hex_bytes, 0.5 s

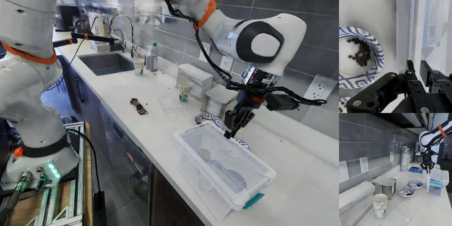R 231 349 411, -20 97 -14, -82 -25 -51, 17. Camera 514, 5 56 82, 100 -9 0

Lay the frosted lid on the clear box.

80D7D9883800800800FFF
